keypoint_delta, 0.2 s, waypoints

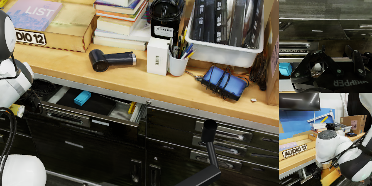R -426 958 894, 8 96 26, -96 0 28, 56. Camera 1204, 0 70 71, 100 0 0

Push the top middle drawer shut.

R511505552506491527515491527
